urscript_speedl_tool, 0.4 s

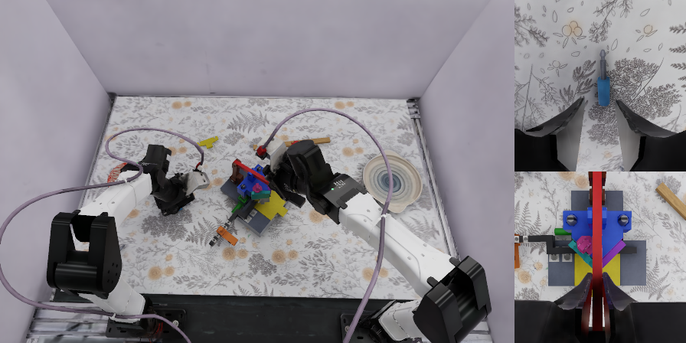R 36 724 338, -59 65 48, 62 -1 78, 10. L -257 876 333, 22 97 13, 46 2 -89, 34. Camera 909, 0 89 46, 100 0 0

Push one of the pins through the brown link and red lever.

speedl(in_tool([0.000, 0.000, 0.000, 0.00, 0.00, 0.00]), a=5) # right
rq_move(255) # right
speedl(in_tool([0.000, 0.002, 0.015, 0.00, 0.00, 0.00]), a=5) # left
rq_move(161) # left
